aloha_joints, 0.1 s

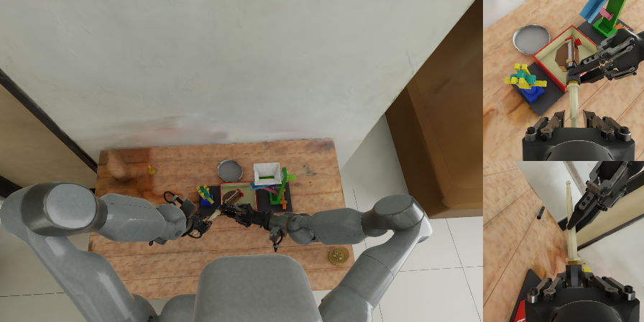R joints 26 43 -114 107 0 12 35, 405 35 138, 34 91 -24, 50 4 87, 25. L joints 101 73 -46 -131 -134 0 -10, 356 89 169, 29 -31 -91, -67 -74 4, 30. Camera 48 -18 1272, 44 -2 -90, -4 -100 0
[1.765, 1.277, -0.800, -2.285, -2.337, 0.007, -0.171, 0.33, 0.449, 0.743, -1.992, 1.875, 0.002, 0.210, 0.610, 0.28]

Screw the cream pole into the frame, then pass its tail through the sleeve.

[1.645, 1.221, -0.789, -2.332, -2.340, 0.088, -0.144, 0.34, 0.449, 0.743, -1.992, 1.875, 0.002, 0.210, 0.610, 0.00]
